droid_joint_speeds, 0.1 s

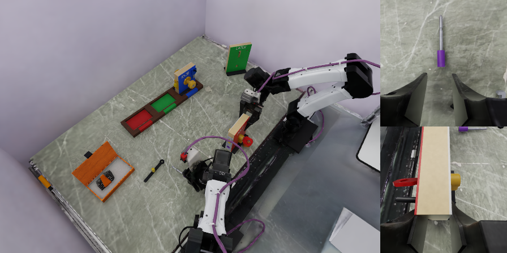R joints 21 61 27 -20 -65 -47, 145 -94 120, -8 94 -34, 100 7 -5, 30. L joints -62 56 24 -35 -42 -57, 166 186 55, 73 5 -68, 7 -100 0, 38. Camera -47 446 939, 36 -41 -84, -75 -67 0

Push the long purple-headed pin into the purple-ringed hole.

[-0.02, 0.03, 0.01, -0.02, -0.03, -0.03, 1.00, 0.00, 0.00, 0.00, 0.00, 0.00, 0.00, 0.58]
